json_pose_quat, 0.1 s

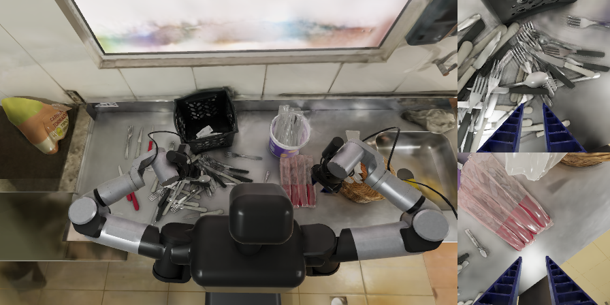R 240 -300 182, 0 1 -100, -71 -70 0, 35. L 313 209 132, 25 -24 -94, -11 -97 22, 28. Camera -46 38 1219, 39 2 -92, 0 -100 -2
{"right": {"position": [0.240, -0.300, 0.182], "rotation": [0.002, -0.923, 0.384, 0.001], "gripper": 0.035}, "left": {"position": [0.313, 0.209, 0.132], "rotation": [0.117, 0.984, -0.038, 0.132], "gripper": 0.028}}

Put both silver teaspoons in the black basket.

{"left": {"position": [0.307, 0.142, 0.124], "rotation": [0.107, 0.981, -0.068, 0.150]}}
